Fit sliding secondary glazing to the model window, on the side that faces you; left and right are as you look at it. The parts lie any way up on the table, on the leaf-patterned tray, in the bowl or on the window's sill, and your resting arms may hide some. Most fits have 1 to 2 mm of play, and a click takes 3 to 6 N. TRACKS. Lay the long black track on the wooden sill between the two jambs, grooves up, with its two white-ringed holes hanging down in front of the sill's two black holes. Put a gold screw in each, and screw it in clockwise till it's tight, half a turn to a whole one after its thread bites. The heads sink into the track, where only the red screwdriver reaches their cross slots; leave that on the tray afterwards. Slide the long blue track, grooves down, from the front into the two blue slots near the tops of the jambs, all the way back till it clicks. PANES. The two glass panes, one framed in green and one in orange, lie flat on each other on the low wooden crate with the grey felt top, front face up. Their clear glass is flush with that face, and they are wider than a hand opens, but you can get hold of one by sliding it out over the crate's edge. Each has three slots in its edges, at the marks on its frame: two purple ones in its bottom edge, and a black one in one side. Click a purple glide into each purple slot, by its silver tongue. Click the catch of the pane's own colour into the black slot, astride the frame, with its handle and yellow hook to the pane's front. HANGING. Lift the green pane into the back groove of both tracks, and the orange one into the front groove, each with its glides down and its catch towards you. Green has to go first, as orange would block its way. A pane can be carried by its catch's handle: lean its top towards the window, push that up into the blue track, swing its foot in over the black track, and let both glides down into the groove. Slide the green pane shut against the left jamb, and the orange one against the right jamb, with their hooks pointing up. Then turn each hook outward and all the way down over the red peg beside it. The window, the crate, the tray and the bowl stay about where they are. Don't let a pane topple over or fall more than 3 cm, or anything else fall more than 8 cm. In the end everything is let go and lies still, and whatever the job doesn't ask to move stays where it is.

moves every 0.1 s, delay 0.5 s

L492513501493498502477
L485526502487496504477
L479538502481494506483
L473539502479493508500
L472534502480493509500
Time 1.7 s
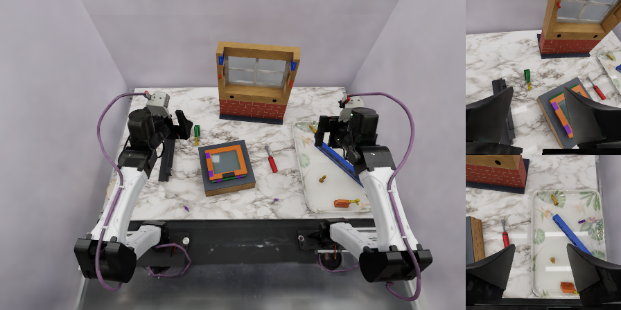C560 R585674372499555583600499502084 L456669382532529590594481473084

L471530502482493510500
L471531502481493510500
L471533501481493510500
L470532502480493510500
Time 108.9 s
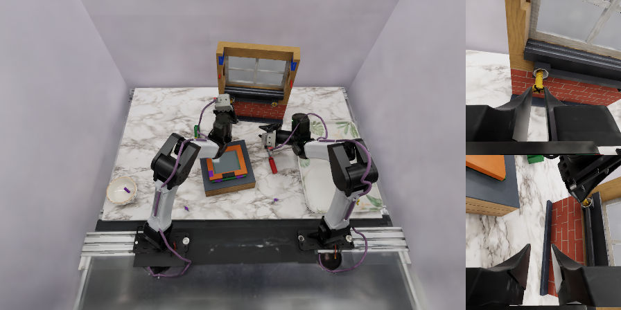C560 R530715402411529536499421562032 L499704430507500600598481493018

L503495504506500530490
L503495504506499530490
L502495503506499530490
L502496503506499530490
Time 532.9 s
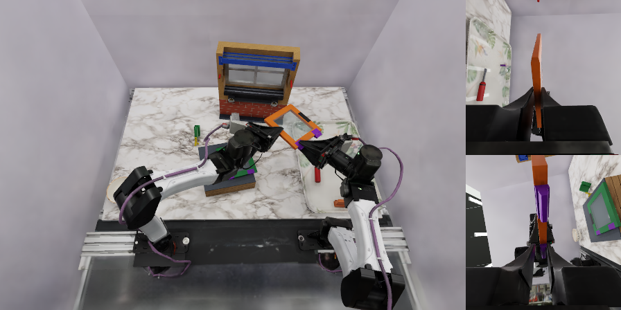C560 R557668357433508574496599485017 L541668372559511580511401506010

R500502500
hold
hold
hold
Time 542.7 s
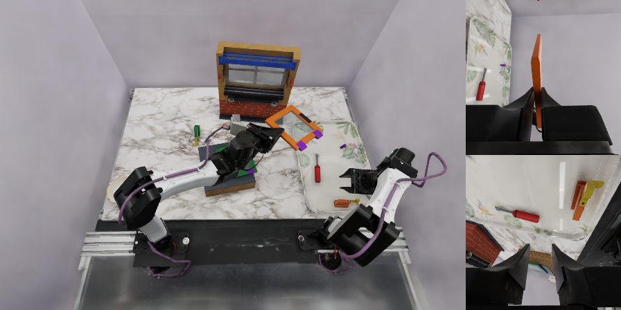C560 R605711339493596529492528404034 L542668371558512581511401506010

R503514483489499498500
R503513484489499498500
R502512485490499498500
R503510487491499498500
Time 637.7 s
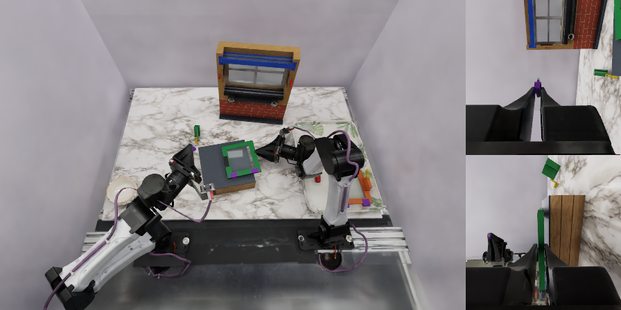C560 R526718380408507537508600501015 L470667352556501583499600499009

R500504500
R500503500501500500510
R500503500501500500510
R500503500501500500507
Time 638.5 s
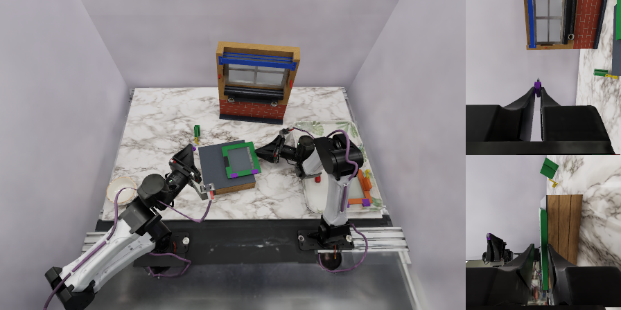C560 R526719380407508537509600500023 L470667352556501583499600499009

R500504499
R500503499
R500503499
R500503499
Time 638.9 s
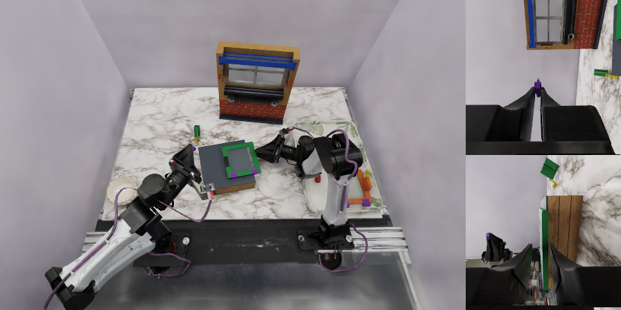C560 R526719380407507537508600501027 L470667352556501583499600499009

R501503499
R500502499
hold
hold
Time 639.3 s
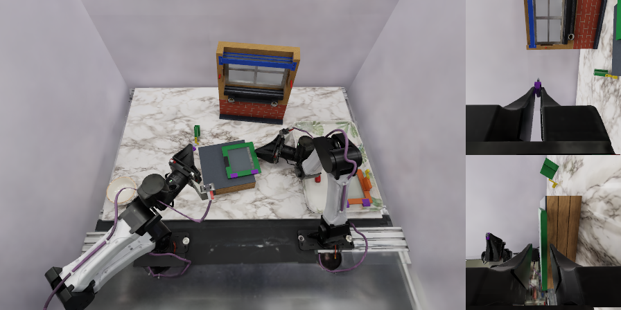C560 R526719380407507537508600502027 L470667352556501583499600499009

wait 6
R499503499
R497504500
R494503501
R492501503
R491499504
R489497505
R488496507
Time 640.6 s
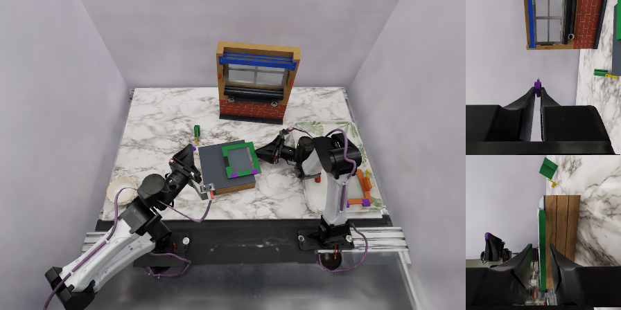C560 R526720380407507537509600501027 L470667352556501583499600499009

R488495508
R490496508
R493497506
R496498505
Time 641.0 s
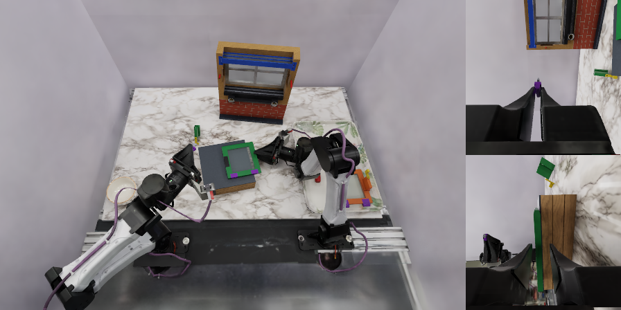C560 R525722380408508537509600500027 L470667352556501583499600499009

R497497505
R497497504
R497497504
R497498504
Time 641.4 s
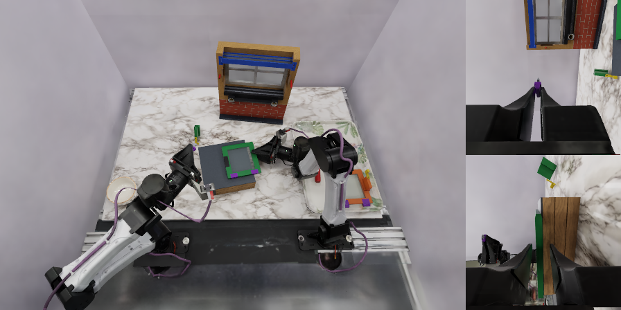C560 R523722380407508537509600502027 L470667352556501583499600499009

R497499502
hold
hold
hold
hold
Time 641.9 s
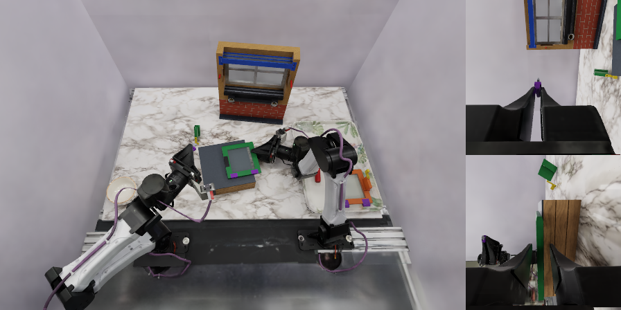C560 R522721381408507538509600502027 L470667352556501583499600499009

hold
hold
R500500500500500500473
R500500500500500500473
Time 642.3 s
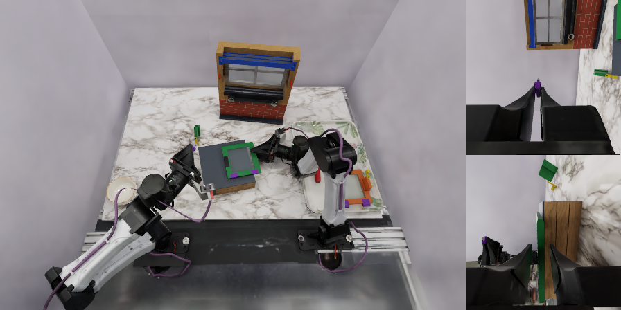C560 R522721382408508537509600502027 L470667352556501583499600499009

R500499500500500500484
R501503499500500499490
R501503499501500499491
R501503499501500499491
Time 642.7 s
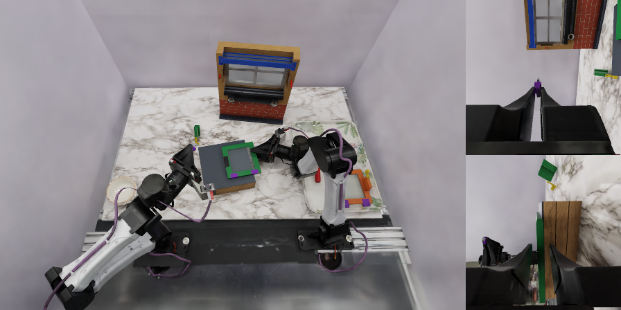C560 R522721382408508537509600501022 L470667352556501583499600499009

R501503499
R501503499
R501503499
R501503499
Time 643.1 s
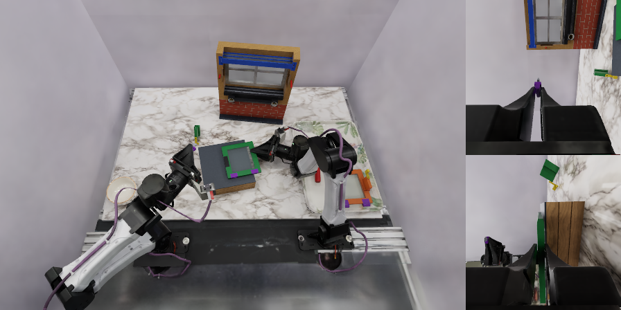C560 R521720382407507537507600501011 L470667352556501583499600499009

R501503499
R501503499
R501503499
R501503499
R501503499
R500503499
R500503499
R500503499
R501502499
R501492499 L508490491503500502492
R500483498 L517480482505501504492
R499472498 L519481490505501504492
R498462498500501500490 L511488507503496504492
R492450499500507502490 L498502519501491505492
R486441499500513505491 L497505515500493504492
R482441500499515507491 L497499505502497501492
R480435503500517510491 L496495503502498500492
R482431507499521512491 L496496503502498500492
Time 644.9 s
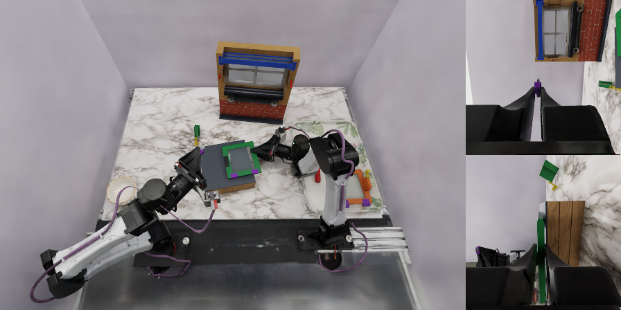C560 R522719382408509538510600501011 L477661347563497578500600504009

R486435508498521512491 L496498503
R486430507498522514491 L498498502
R486427507498523515491
R489431508498521516491
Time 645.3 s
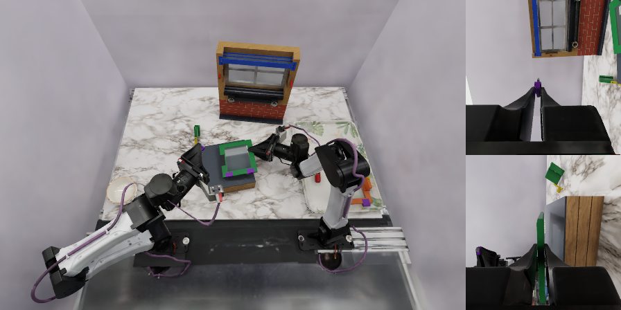C560 R518711379411512545514599503010 L478663350559500581496600502009

R488426507499522517491
R488420509500524519491
R492425511501520519491
R495424509503517521491
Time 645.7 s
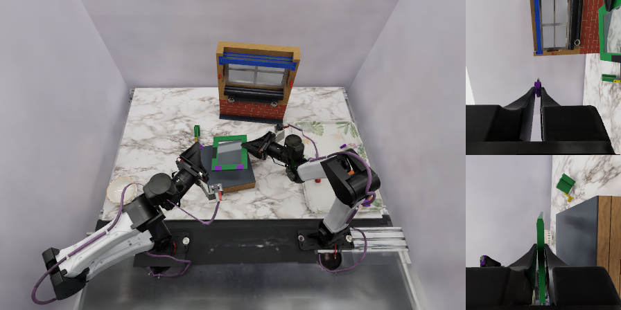C560 R512702378420511559516599502010 L477662351558499582496600504009

R496420510503518522491
R498427509503515521491
R498428505504511522491
R496421502505511523491
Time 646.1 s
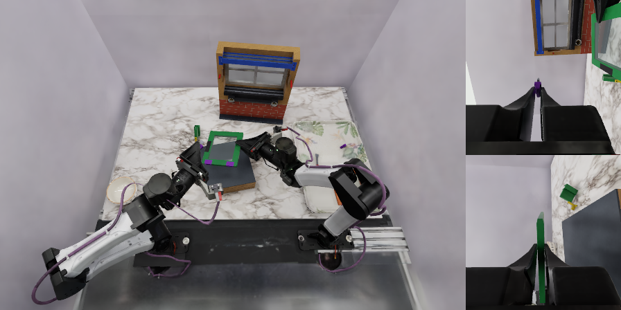C560 R506695377431514571518598498010 L477661351558499582496600504009

R500427503504510523491
R499428502504508523491
R497423500505508525491
R499427501505507525491
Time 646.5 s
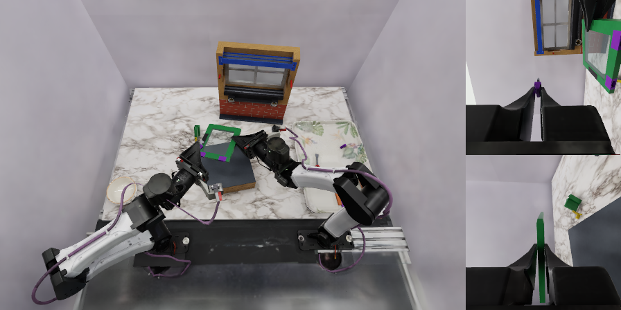C560 R503691379441514579520598497010 L477661351558499582496600504009

R498427500505506525491
R500431500505504525491
R499428500505506525491
R499427499505505525491
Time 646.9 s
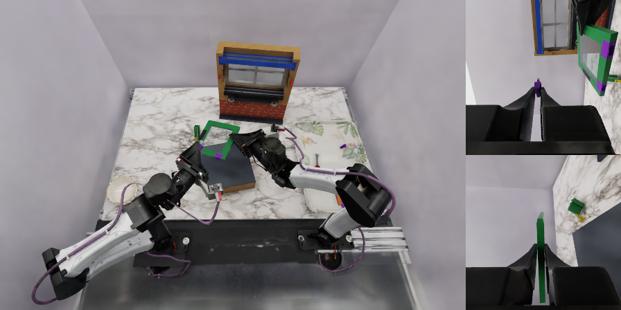C560 R502688379447514583520598496010 L477661351558499582496600504009

R498427498506504526491
R498426498506505526491
R499426499505507526491
R498426498505506526491
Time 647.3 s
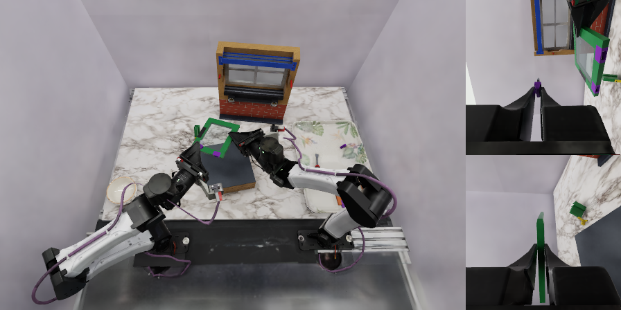C560 R501686380451514586521598496010 L477661351558499582496600504009

R498426498505506526491
R500429499505506525491
R501430499505506525491
R500430498505506526491
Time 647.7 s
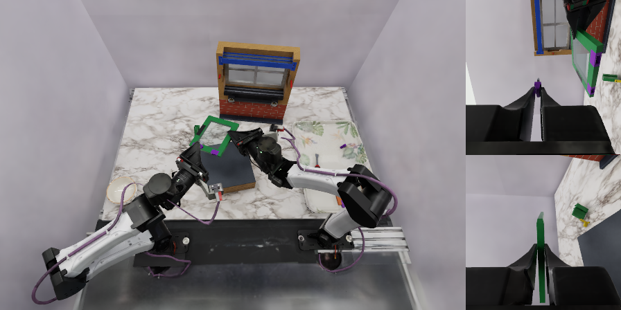C560 R500684380453513588520598496010 L477661351558499582496600504009

R500431498505506526491
R499432498504506525491
R500436498504505525491
R502440499504503525491
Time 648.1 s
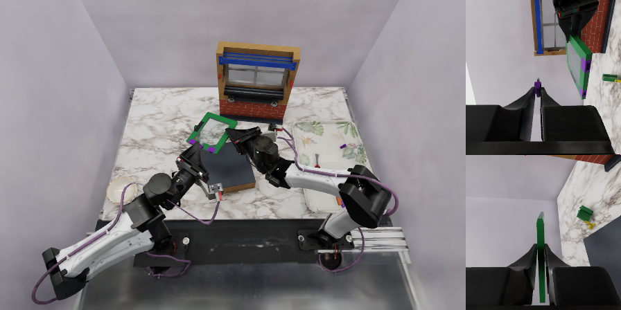C560 R499680380457511590519598497010 L477661351558499582496600504009

R503445499503502524491
R503447498503501524491
R503447498503501524491
R502445498504501525491
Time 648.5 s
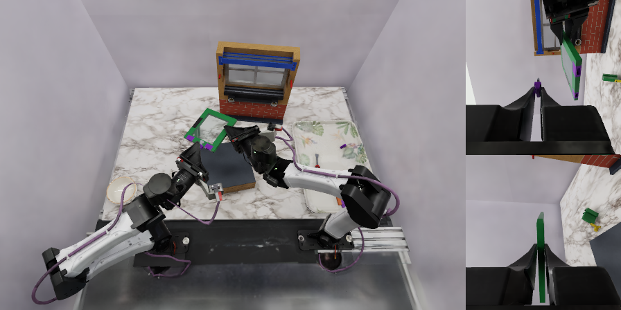C560 R497675380461509592518598498010 L477661351558499582496600504009

R502448498504501524491
R503455497503501521491
R503466496502500517491
R502481497500500511491
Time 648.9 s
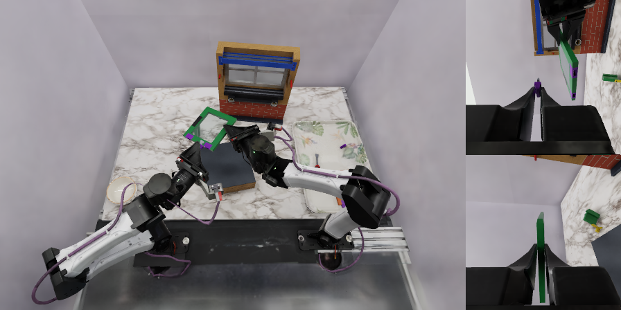C560 R497674380462509592518598498010 L477661351558499582496600504009

R500495499499499506491
R498506500
R497509501
R497509501
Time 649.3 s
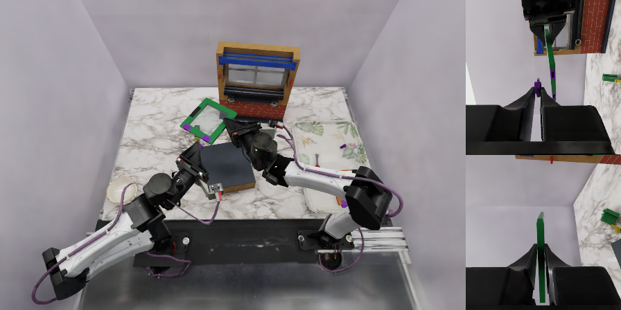C560 R497664380463501593505600501010 L477661351558499582496600504009

R498510501499499497491
R498509501499500497491
R498509501499500497491
R498509501499500497491
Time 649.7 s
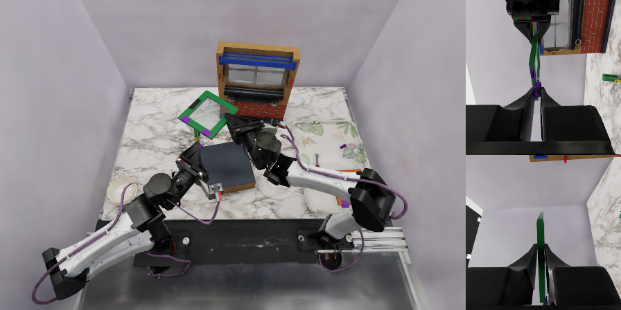C560 R498659379463496593495600502010 L477661351558499582496600504009

R498509501499500497491
R498509501499500497491
R499508501
R499506500
R500504500
R500503500
R500503500
R500503500
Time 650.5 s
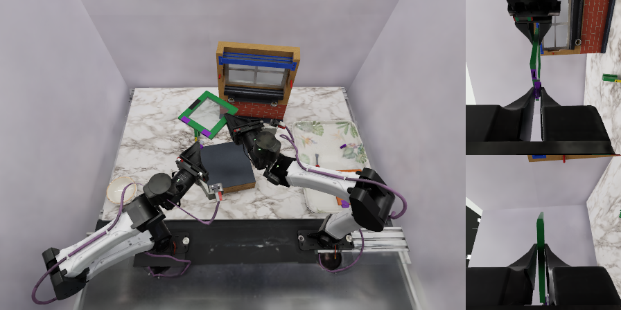C560 R498660380463497593495600501010 L477661351558499582496600504009

R500503500
R500502500
R500502500
hold
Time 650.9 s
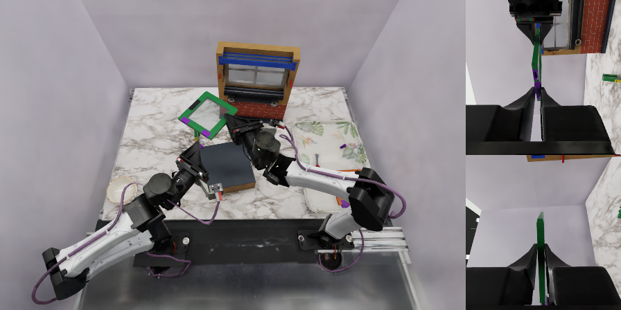C560 R498660380463497593496600501010 L477661351558499582496600504009

hold
hold
L500500501
L501500502
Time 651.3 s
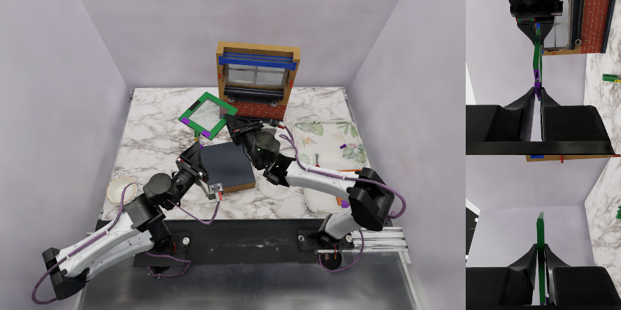C560 R498660380463498593496600501010 L477661351558499582496600504009

L501499503
L503498503
L503496503
L504494503
L504492503
L505489502502502498492
L505487501503502497492
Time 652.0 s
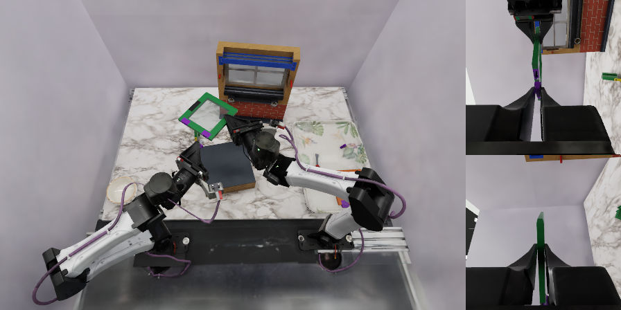C560 R498661380463498593497600501010 L476662352556500583495600503009

L505485501503503496492
L504483500503503496492
L503483499503503496492
L504483498504503496492
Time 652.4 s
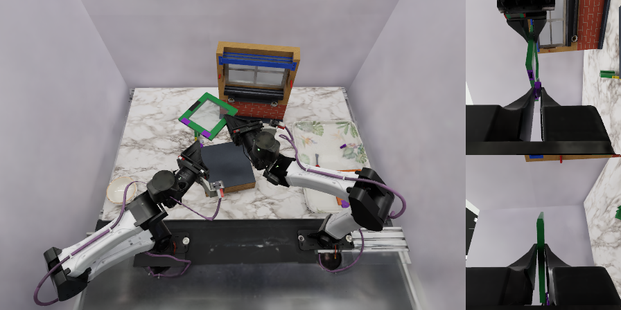C560 R498661380463498593497600501010 L476664354555503583493600501009

L504482497504503496492
L503482497504502496492
L503483497503502496492
L503484498503502496492
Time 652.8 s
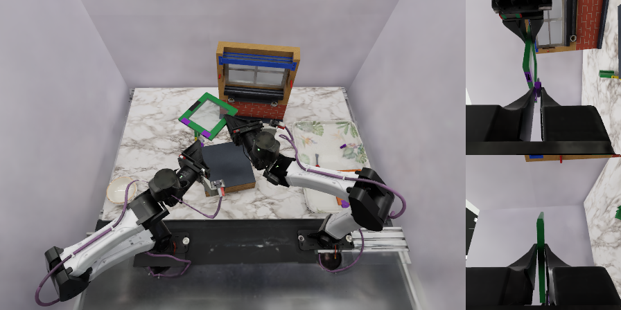C560 R498661380463498593497600501010 L477665355555504584492600501009

L503487498503502497492
L503493498502502498492
L502498499
hold
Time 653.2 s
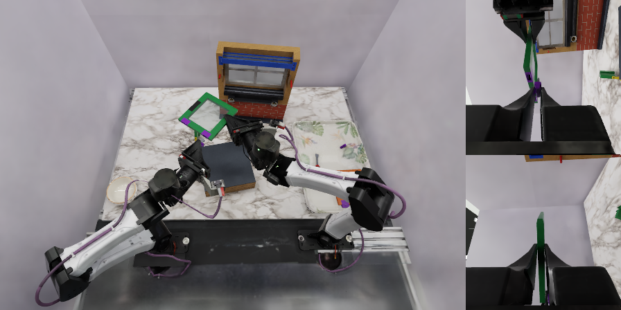C560 R498661380463498593497600501010 L477664355555503583493600501009

hold
hold
hold
L501502499
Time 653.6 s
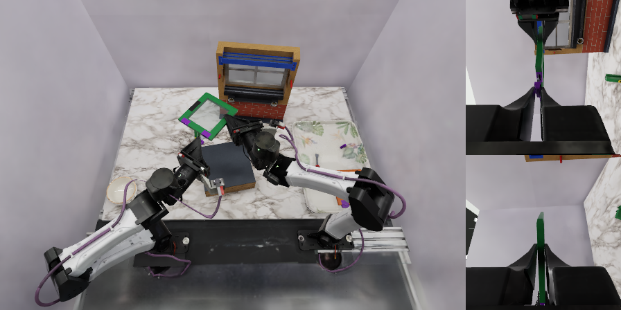C560 R498661380463498593497600501010 L477660355556499583496600504009

L502502498
L501502499
L500502500
L498502501
L498502501
L498502501
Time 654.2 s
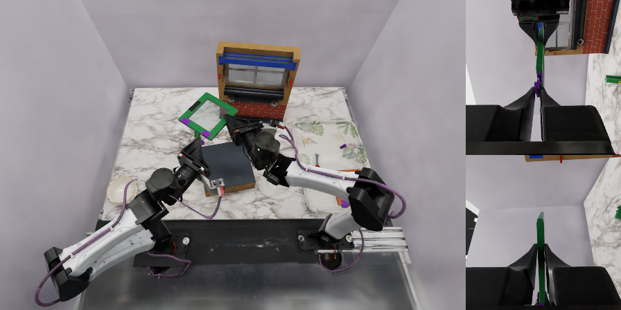C560 R498661380463498593497600501010 L478660354557498582496600505009

L498502501
L498502501
L499502501
L499502501
L500502500
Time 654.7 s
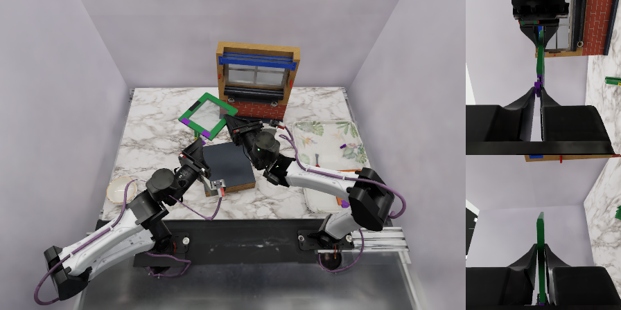C560 R498661380463498593497600501010 L478660354558498581496600505009

L500502500
L501502500
L501502500
L500502500
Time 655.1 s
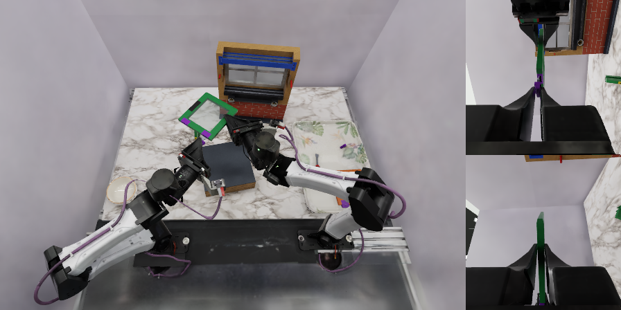C560 R498661380463498593497600501010 L478660354557498582496600505009

L500502500
L500502500
L501502500
L500502500
L500502500
L500502500
L501502499
L501502499
L500502500
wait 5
R500500499
R499500499
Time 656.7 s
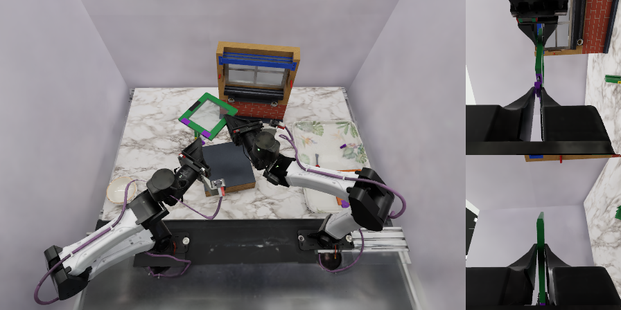C560 R498661380463498593497600501010 L478661354557499582496600504009

R499500498
R498500497
R498500497
R499499498
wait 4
R499500499
R499499498
R499499498
R499500499
hold
hold
hold
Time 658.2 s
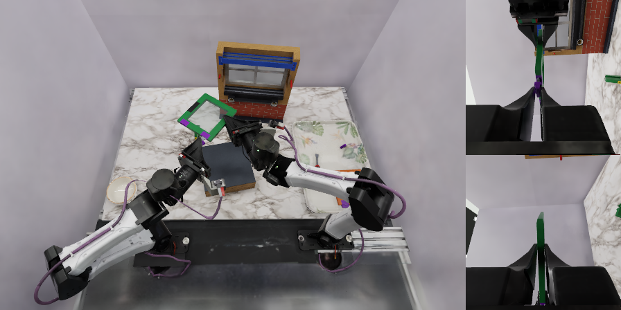C560 R497661379462498593497600501010 L478661354557499582496600504009

hold
hold
hold
R499499499
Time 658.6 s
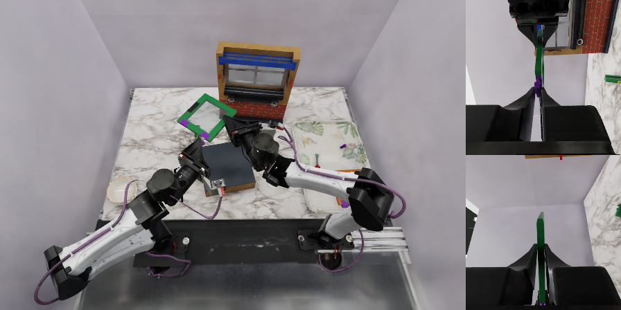C560 R497661378463498593497600500010 L478661354557499582496600504009

R498499498
R498499497
R497499497
R498499498
R498499498
R498499499
R498499498
R498499499
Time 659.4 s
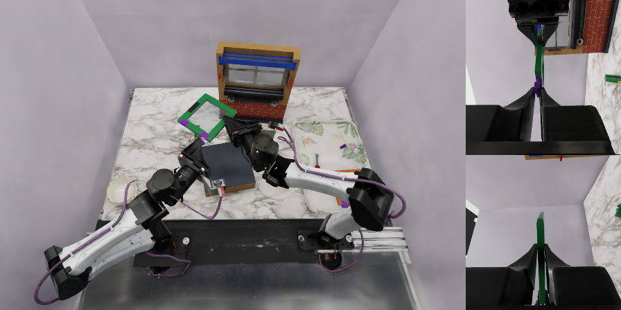C560 R497661378464498593497600500010 L478661354556499583496600504009

R498499499
R498499499
R498499499
R498499499
R498499499
R498499499
R498499499
R498499499
R498499499
R498499499
R498499499
R498499499
R498499499
hold
R499499499
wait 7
R498499498
R497499496
R496499495
R495499494
R498500496
R499500497
R498500496
R496500495
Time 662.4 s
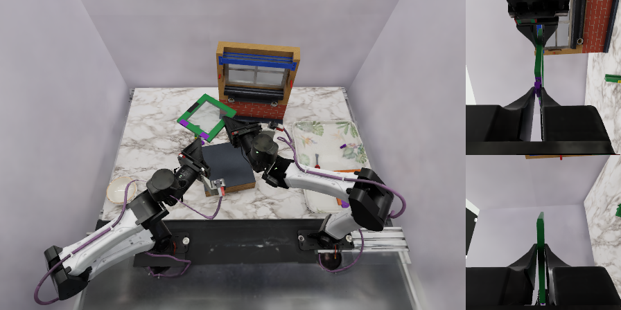C560 R496661377463498593497600501010 L478661354556499583496600504009

R496500495
R496500495
R496500496
R496500496
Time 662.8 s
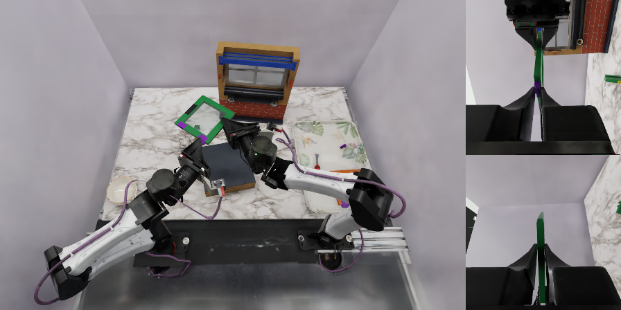C560 R495661376463498593497600501010 L478661354557499582496600504009

R496500496
R496500496
R496500496
R496500496
